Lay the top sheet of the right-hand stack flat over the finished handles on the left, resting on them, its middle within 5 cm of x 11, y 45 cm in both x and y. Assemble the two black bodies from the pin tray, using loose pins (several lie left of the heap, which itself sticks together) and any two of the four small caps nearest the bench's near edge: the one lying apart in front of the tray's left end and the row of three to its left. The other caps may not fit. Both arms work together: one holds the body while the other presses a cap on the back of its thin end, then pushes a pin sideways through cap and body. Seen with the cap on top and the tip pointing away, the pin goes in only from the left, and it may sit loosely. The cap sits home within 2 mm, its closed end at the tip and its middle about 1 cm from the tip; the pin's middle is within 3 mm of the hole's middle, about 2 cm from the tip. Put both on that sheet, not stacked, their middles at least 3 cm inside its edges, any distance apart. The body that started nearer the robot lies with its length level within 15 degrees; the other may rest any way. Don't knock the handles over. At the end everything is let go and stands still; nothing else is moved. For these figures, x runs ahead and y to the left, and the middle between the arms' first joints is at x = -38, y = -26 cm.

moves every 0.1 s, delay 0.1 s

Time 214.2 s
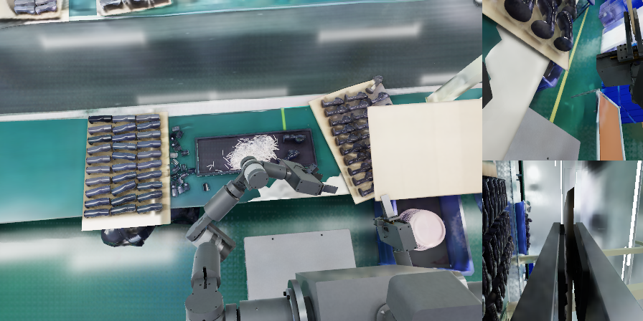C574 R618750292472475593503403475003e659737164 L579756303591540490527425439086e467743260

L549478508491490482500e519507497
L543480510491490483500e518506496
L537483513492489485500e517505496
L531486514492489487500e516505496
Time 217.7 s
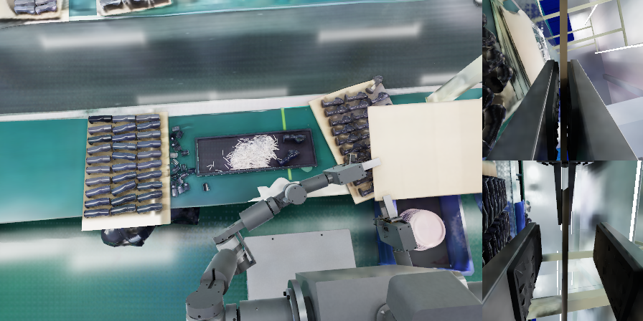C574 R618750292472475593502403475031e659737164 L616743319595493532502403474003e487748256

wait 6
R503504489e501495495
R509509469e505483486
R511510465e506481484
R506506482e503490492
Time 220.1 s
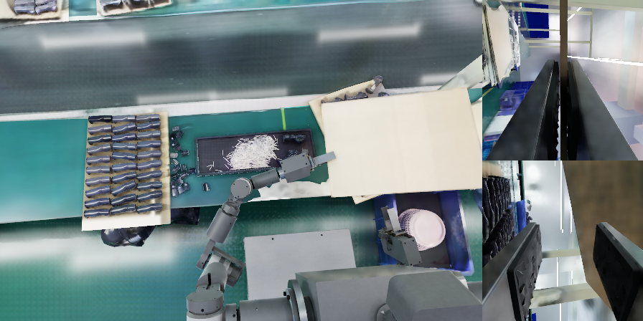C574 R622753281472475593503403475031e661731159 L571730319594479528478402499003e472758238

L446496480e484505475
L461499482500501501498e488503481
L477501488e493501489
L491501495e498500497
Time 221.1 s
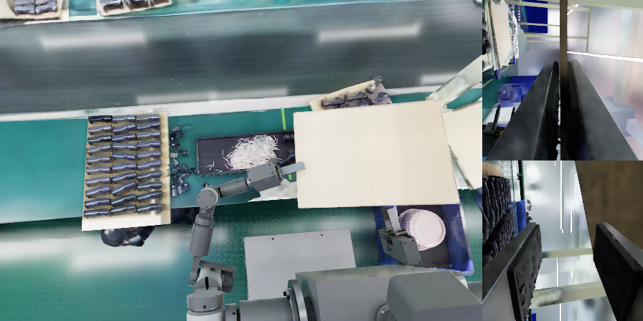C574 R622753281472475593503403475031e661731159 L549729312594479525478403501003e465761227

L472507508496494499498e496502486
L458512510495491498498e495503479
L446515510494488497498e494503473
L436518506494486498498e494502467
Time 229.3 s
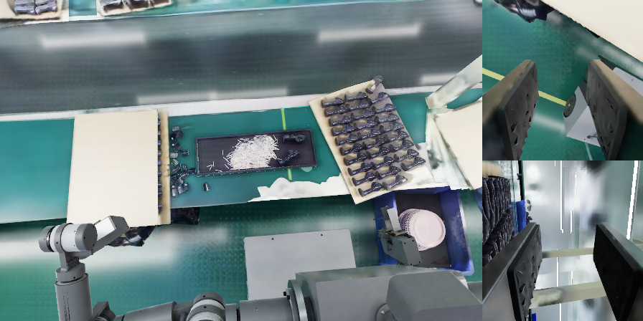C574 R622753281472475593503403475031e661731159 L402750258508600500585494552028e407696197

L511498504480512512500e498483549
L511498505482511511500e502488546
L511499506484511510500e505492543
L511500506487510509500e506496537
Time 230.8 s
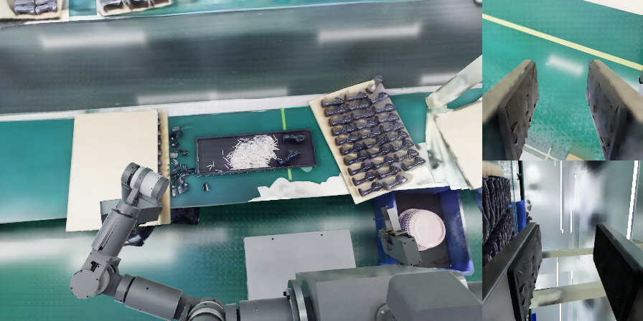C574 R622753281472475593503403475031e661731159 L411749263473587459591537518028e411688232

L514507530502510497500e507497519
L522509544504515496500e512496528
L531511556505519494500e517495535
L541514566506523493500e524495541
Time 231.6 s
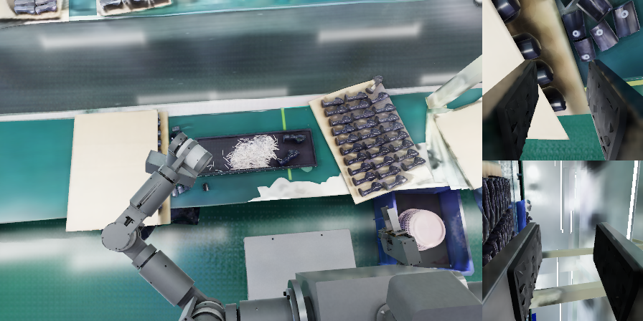C574 R622753281472475593503403475031e661731159 L442758308473596489592522467028e429685259

L594514569509536495500e555498540
L602511561509536495500e558499534
L607509552509536495500e561500528
L609507542510535496500e561501521
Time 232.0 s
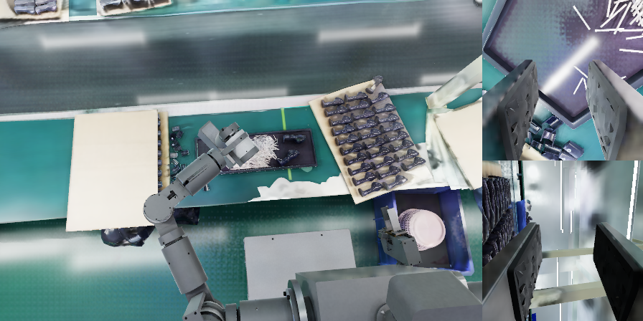C574 R622753281472475593503403475031e661731159 L482763336482597514564522427028e452684274

L607505532510534497500e559502515
L603503522509532497500e556503509
L596501513508528497500e551503505
L584499505508524498500e544502501
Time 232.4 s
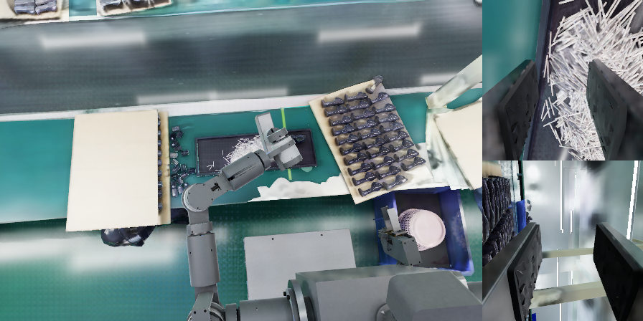C574 R622753281472475593503403475031e661731159 L526765348498595533524532408028e476685280

L569499500507520498500e535502499
L550498499505514499500e525502498
L528499499503508500500e515501498
L511500499501503500500e505500499
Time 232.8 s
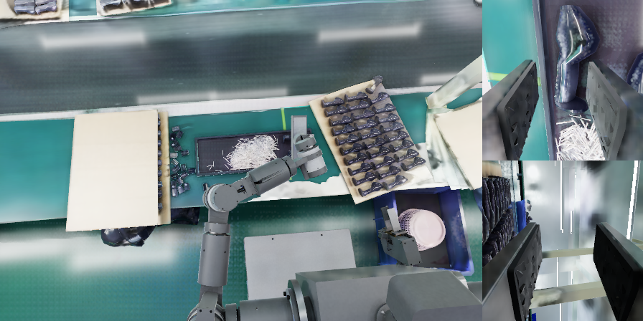C574 R622753281472475593503403475031e661731159 L552764349510591540501540408028e489686280

L502500499
hold
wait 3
L493508503500498503500e504504500
L481522506500495508500e513510498
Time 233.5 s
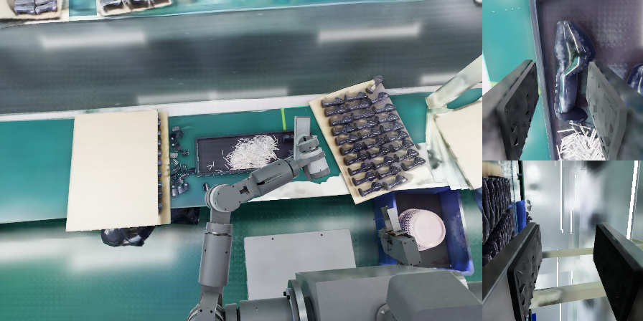C574 R622753281472475593503403475031e661731159 L553765349510591540500540409028e491686280

L480524505500495509500e514511498
L490512502500498504500e507506499
L499502500
hold
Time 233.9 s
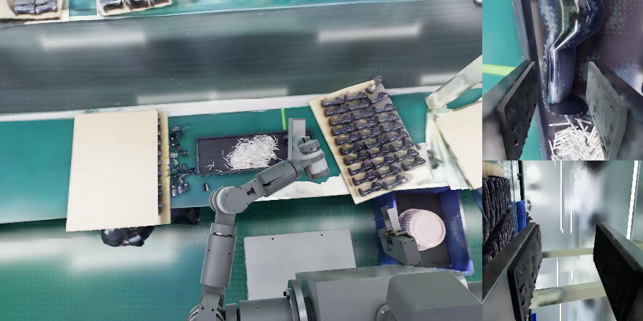C574 R622753281472475593503403475031e661731159 L547772350500592540501540408028e495690279

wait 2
L500506503e504505499
L500517508e510513498
L500519507e511514497
L500510503e506507498
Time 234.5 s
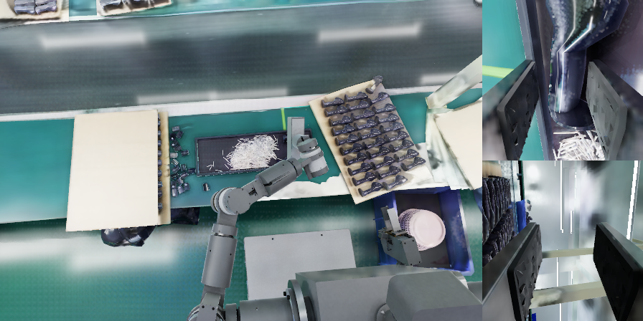C574 R622753281472475593503403475031e661731159 L547776353500591541501541409028e496692279

hold
hold
hold
hold
L500500500500500500472
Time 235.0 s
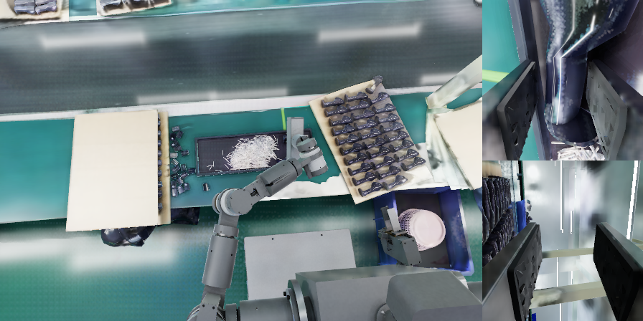C574 R622753281472475593503403475031e661731159 L547777353500591541501541409028e497693278

L500500499500500500472
L500500499500500500481
L500500500500500500481
L500500500500500500481
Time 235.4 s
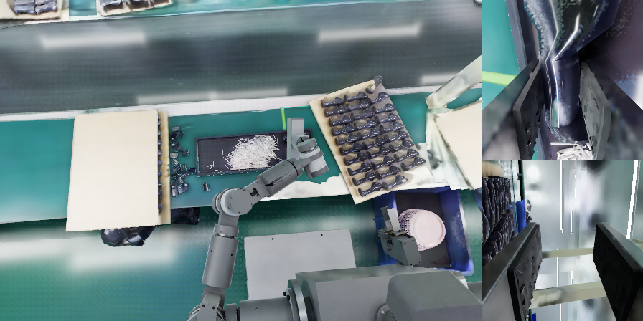C574 R622753281472475593503403475031e661731159 L547777353500591541501541409020e497692278

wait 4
L500491496e497493501
L501473488e489480503
L499469487e487478502
L499482495e494488501
L499496500
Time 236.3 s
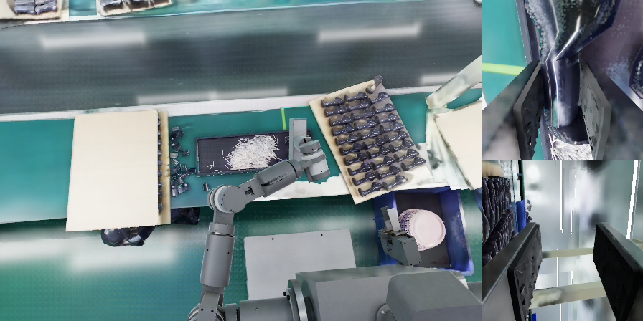C574 R622753281472475593503403475031e661731159 L548769349500591541501541409020e493687279

hold
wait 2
L504498492499498498490e498498500
L512492475497494494490e491493501
L517486464497492492490e486489501
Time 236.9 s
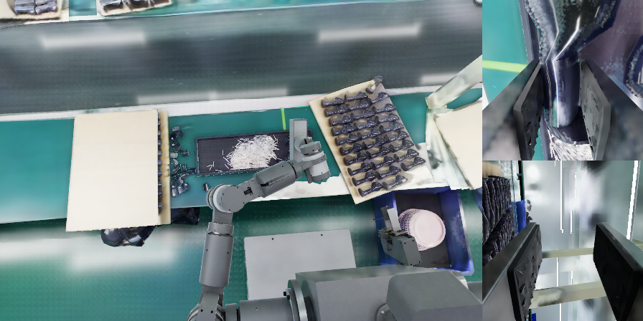C574 R622753281472475593503403475031e661731159 L549768346501592539505539408019e492686279

L513486472498494494490e489490501
L505494488499498498490e494495500
L500499498
hold
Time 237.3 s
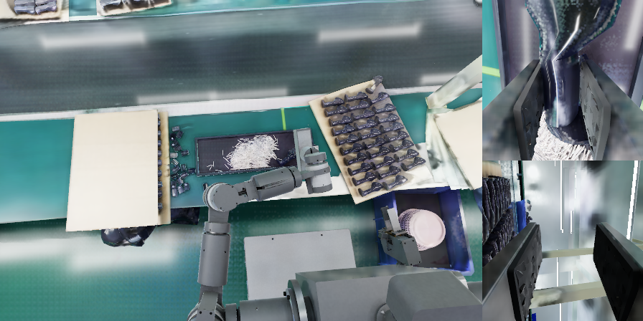C574 R622753281472475593503403475031e661731159 L553765336505593536514536408019e490683280

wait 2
L514502485500502500490e507495499
L541509449498504500490e526485494
L550519422496505502490e541479489
L531519435497504504490e535483489
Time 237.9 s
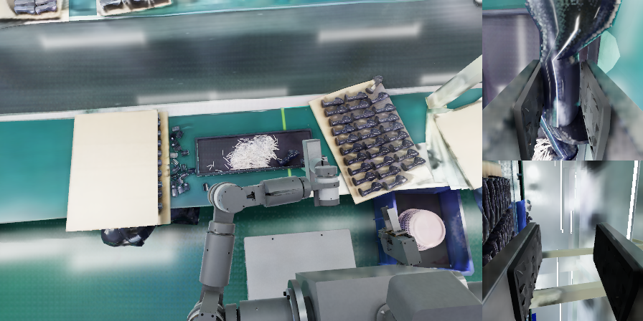C574 R622753281472475593503403475031e661731159 L563767322506594535511534407019e495680278

L510509472499502503490e515493494
L501501496
hold
hold
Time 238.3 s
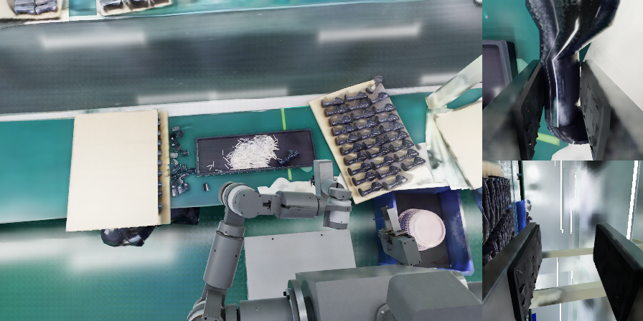C574 R622753281472475593503403475031e661731159 L569771309504595532508532405019e503677276

hold
L500507501e500504501
L500522501e502512501
L500525500e503513501
L501513498e501507501
L500503499
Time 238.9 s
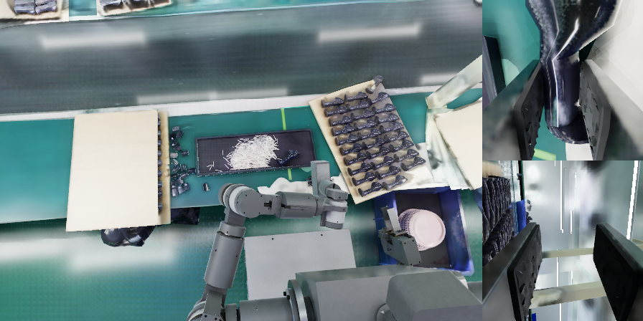C574 R622753281472475593503403475031e661731159 L567778311503594533508533406019e504680276

hold
hold
hold
L501500500500500500514
L501500500500500500509
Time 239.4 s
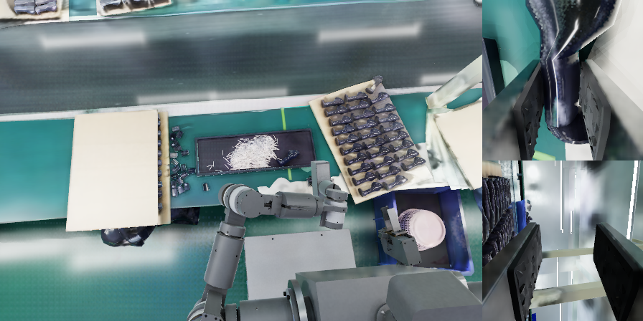C574 R622753281472475593503403475031e661731159 L568778311503594533508533406022e504680276

hold
hold
hold
hold
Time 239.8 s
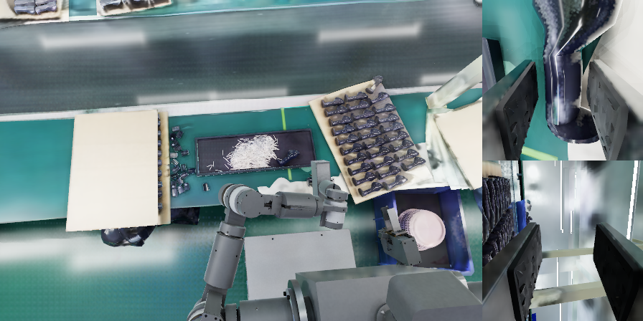C574 R622753281472475593503403475031e661731159 L568778311503594534507533406029e504679276

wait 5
L499490497e496494500
L499472490e492482499
L499469489e492479498
L499483496e495489499
L499496500
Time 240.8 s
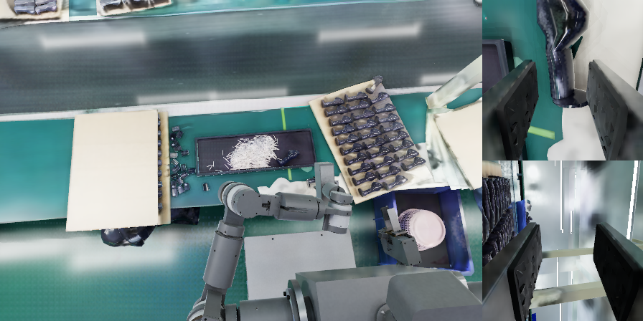C574 R622753281472475593503403475031e661731159 L569769307504594533507533406028e502675276

hold
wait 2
L496499501500498499500e495502502
L487497506499492498500e486506505
L473495513498485497500e476513508
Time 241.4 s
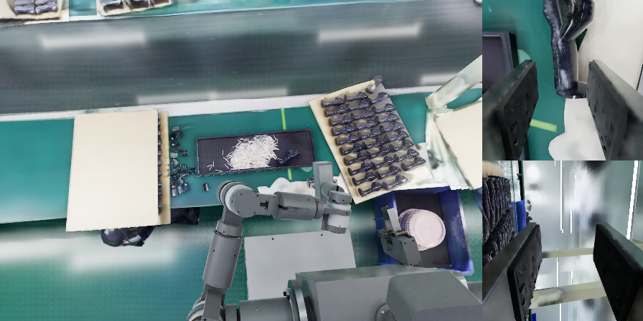C574 R622753281472475593503403475031e661731159 L566768308503594533511532406028e499676276

L458494518497477497500e464521510
L441495522496470497500e456528509
L424498523496464497500e448533506
L408503520497459499500e443538500
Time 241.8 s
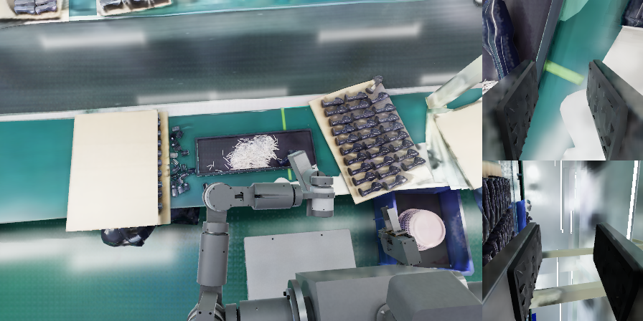C574 R622753281472475593503403475031e661731159 L546765316496596529547527416028e484685280

L394507512497456502500e442541493
L384510501497455504500e442541486
L381512489497455506500e444538479
L385511478497457509500e450534475
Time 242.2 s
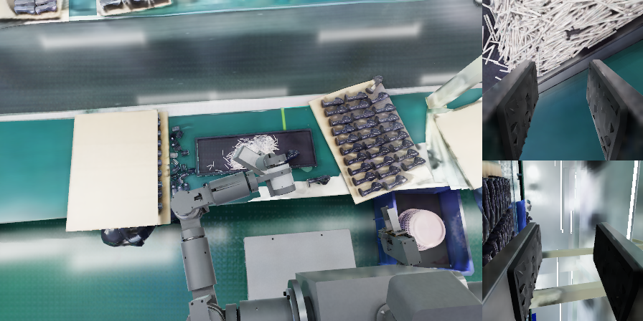C574 R622753281472475593503403475031e661731159 L501768320477596516588527462028e460701276

L395508470497462510500e458528473
L412505467497468509500e465522474
L435503470498476508500e474515479
L463501481499486505500e486508487
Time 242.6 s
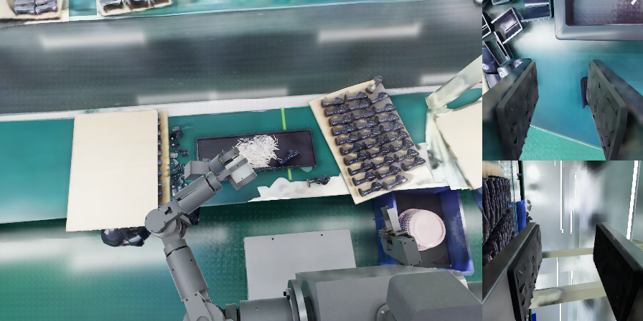C574 R622753281472475593503403475031e661731159 L460771308461592496592539509028e443712267

L486500493500495502500e495503495
L498500499
hold
hold
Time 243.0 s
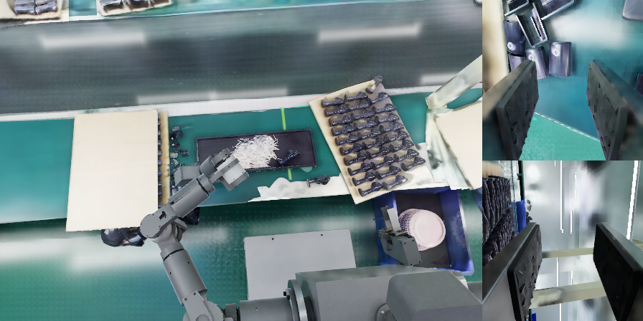C574 R622753281472475593503403475031e661732160 L454771305459591493589542517028e440713264

hold
R498496501502499500500e501503502
R490487504507496499500e503510507
R480476506513491497500e506520514
R472466506518486496500e510527522
R465460503523483493500e512533530
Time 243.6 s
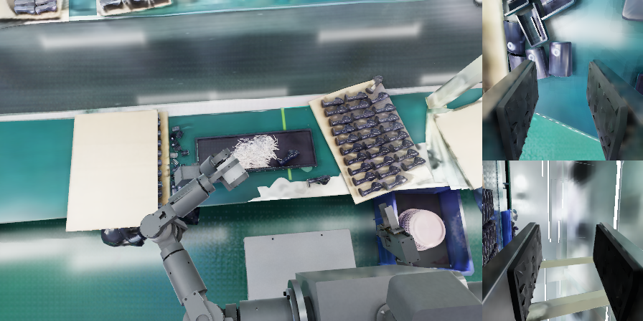C574 R616746283463464586503407462031e663737164 L454771305459591493589542517028e440713264

R460459498527481490500e514537539
R458464493529479488500e516538547
R458472490530478484500e517536554
R462483489529479481500e517531559
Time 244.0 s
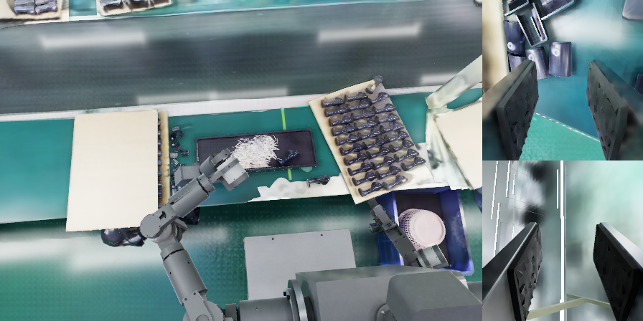C574 R599730282435445552506428431031e669752181 L454771305459591493589542517028e440713264

R467494491529481478500e517526563
R474505497528484475500e517519565
R483512506525488474500e517512564
R491516515523492474500e516506560
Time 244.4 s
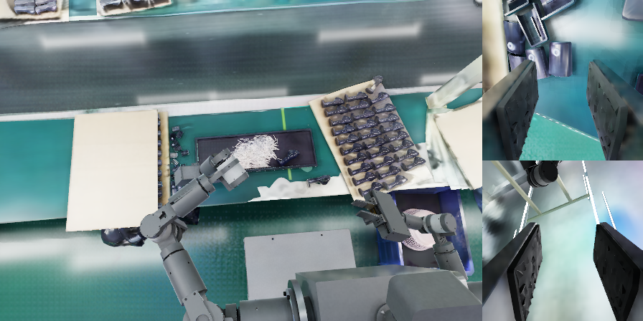C574 R586729279409459510509458409031e676762207 L454771305459591493589542517028e440713264

R497517522521496476500e514500555
R502514527517499479500e512497548
R505511527513500482500e510495539
R506507522510501487500e507495529
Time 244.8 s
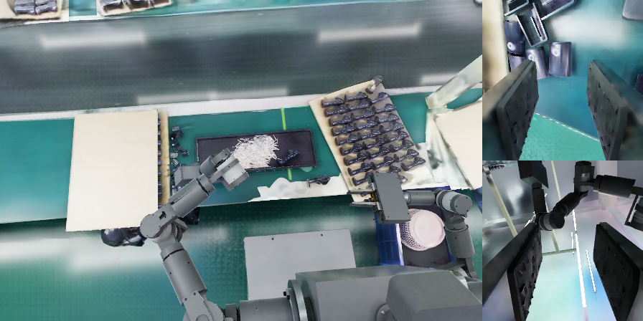C574 R585735288400491498504482402031e682763228 L454771305459591493589542517028e440713264

R504503514506501493500e504496516
R502501505502501497500e502499505
hold
hold
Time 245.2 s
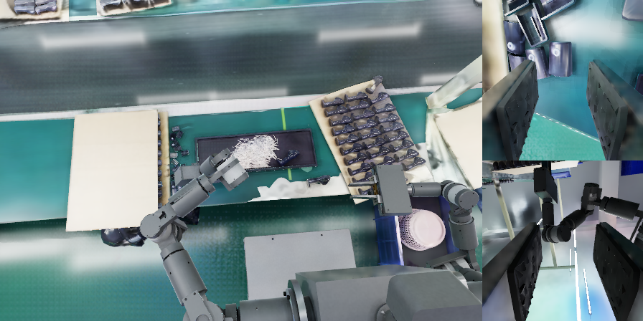C574 R586736293400501498502489401031e683761235 L454771305459591493589542517028e440713264

hold
hold
R495502498500498498500e497499505
R481509493501493494500e490497518
R465517487502487488500e481493534
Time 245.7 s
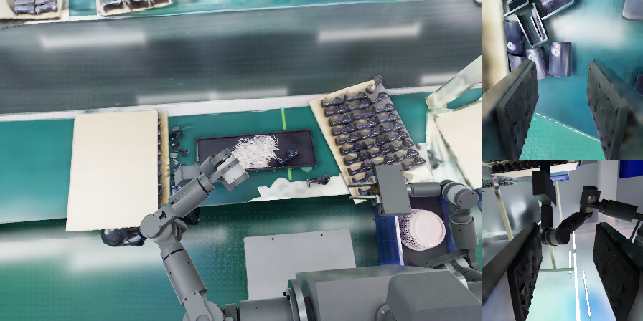C574 R585738292400504496504489401031e682761238 L454771305459591493589542517028e440713264

R456526482503483480500e473486547
R455535482506481473500e466477556
R463541488510482467500e462467559
R477544501514486461500e459457558
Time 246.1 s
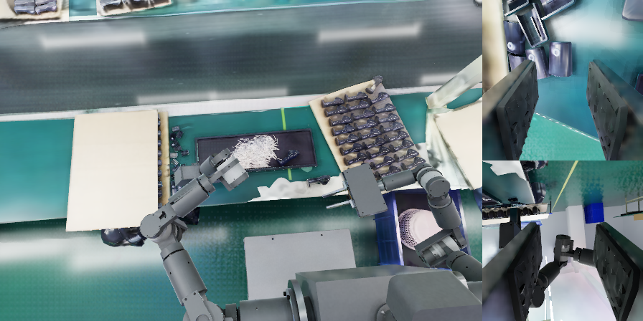C574 R567751285411537473525489404031e670753257 L454771305459591493589542517028e440713264

R493541518519492458500e458450552
R507530534523497459500e460446542
R517516546525502462500e464447533
R521501550524505469500e470452522
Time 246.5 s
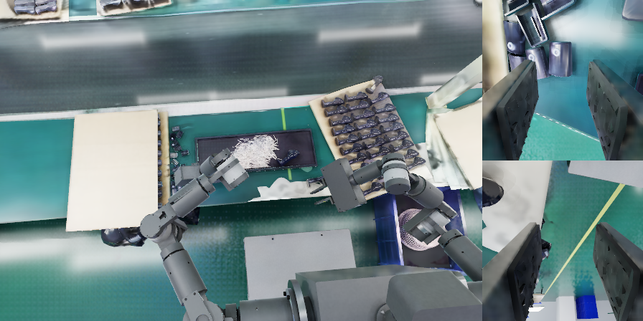C574 R566767294452586483529498404031e654734277 L454771305459591493589542517028e440713264

R519492543520506477500e478463513
R513491527513504487500e487478507
R505495511505501495500e495492502
R501499502
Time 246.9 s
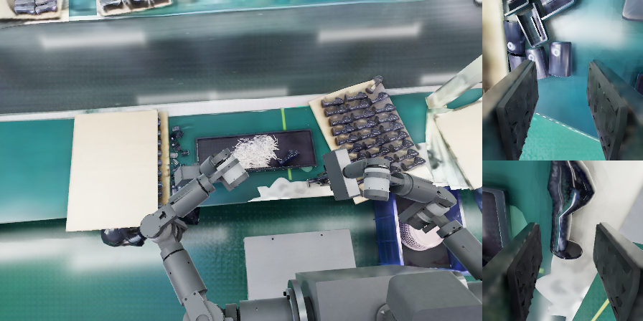C574 R573766309479597507524513404031e646720283 L454771305459591493589542517028e440713264

hold
hold
hold
R492514501e497505496
R481540503500501500500e490512489
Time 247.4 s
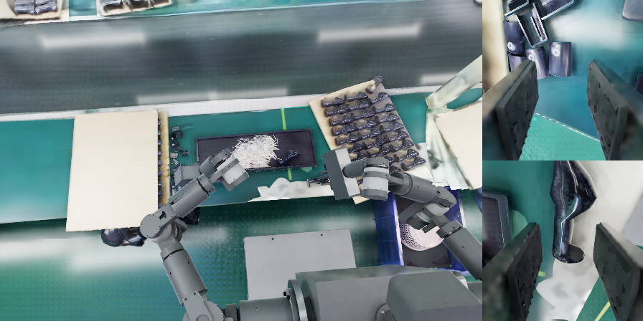C574 R572767309480598508524513404031e645720283 L454771305459591493589542517028e440713264

R480544502e489513487
R490522500e494507493
R497505499
R500500500
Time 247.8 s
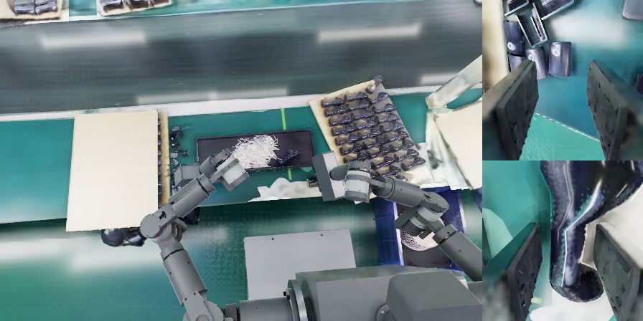C574 R567779310480598508523513403031e642723279 L454771305459591493589542517028e440713264

hold
hold
R500500500500500500470
R500500500500500500470
R500500500500500500483
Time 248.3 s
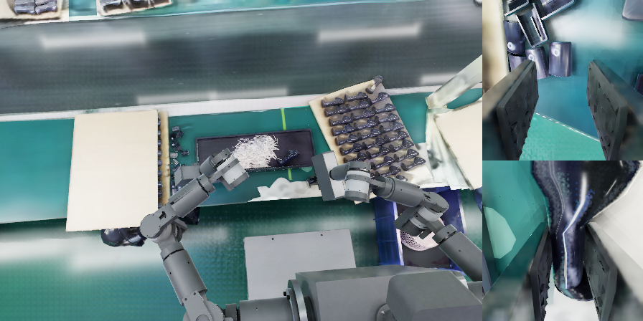C574 R567779310480598508523513404018e642723279 L454771305459591493589542517028e440713264

R500500500500500500484
R500500500500500500484
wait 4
R500490500e500496502
R500471500e497487506
R499466501e497484507
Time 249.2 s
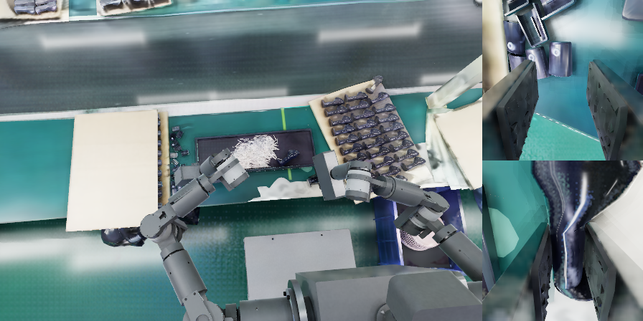C574 R567776310480598508523513404018e641722280 L454771305459591493589542517028e440713264

R499482500e499492504
R500496500
hold
hold
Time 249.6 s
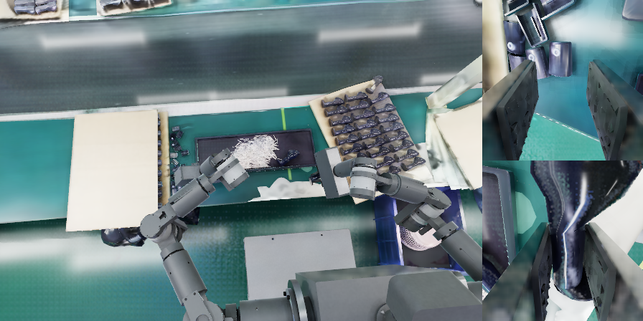C574 R567769311480598509523513404018e640719281 L454771305459591493589542517028e440713264

hold
R498500500501500501490e501501500
R494501500501498503490e502502500
R488502500501495505490e503503500
R482503501502492507490e504504500
R476502500504490509490e505505500
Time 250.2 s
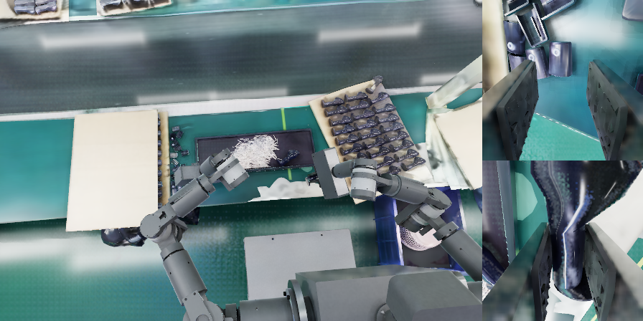C574 R563769310474596509527516405018e641720281 L454771305459591493589542517028e440713264

R472502499505488511490e506506499
R468501498505486513490e507508499
R466499497506486514490e508508499
R464496496508485516490e509509499
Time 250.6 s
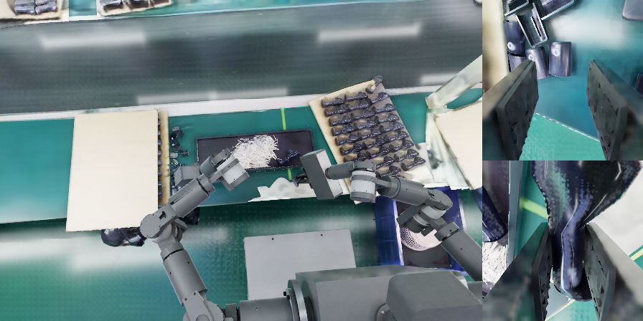C574 R550769310456589510541530414018e644722281 L454771305459591493589542517028e440713264

R463494493509484517490e510510498
R464491491510484518490e510510498
R465487490511484519490e511510498
R467485489512486519490e511510497
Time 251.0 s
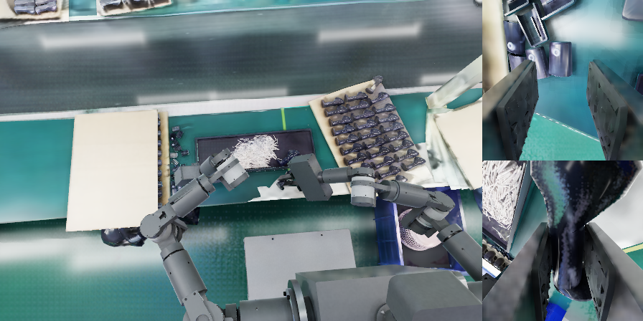C574 R534766307432573508549553431018e648727280 L454771305459591493589542517028e440713264

R470482487513487519490e511511496
R475479486513488520490e512511496
R479477486513489520490e513511496
R484475486514491520490e512511496
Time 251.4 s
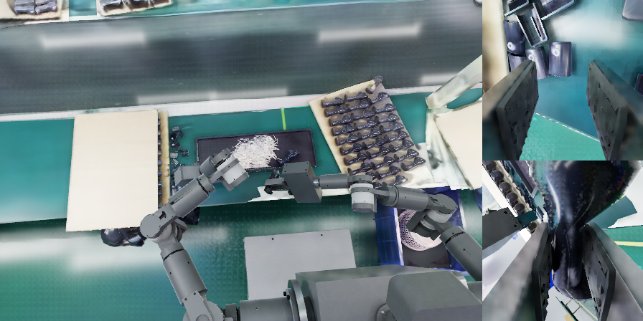C574 R521757301413548505541579454017e653731279 L454771305459591493589542517028e440713264

R488474486514493520490e512510495
R493474487513495519490e511510495
R497474489512497518490e510509495
R500476491511499516490e510508495
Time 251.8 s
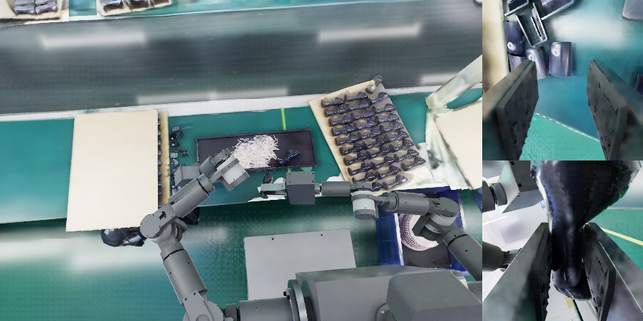C574 R517745296402520503519595476017e658735277 L454771305459591493589542517028e440713264

R503478492510500515490e509508495
R505479493510500514490e508507495
R507482495508501512490e507506496
R507485497507502510490e506505496
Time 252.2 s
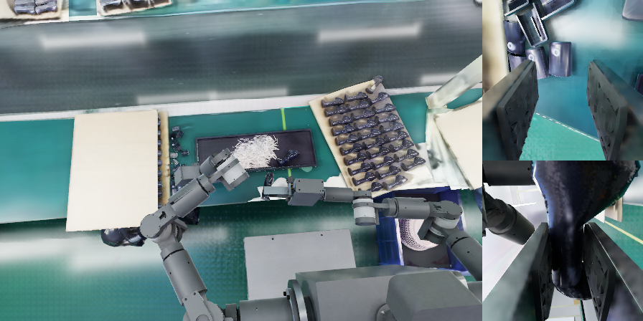C574 R518735292400498505498600491017e661738275 L454771305459591493589542517028e440713264

R506488498504502508490e505504497
R505492498503501506490e504503498
R503496499502501503490e502502499
Re501500500
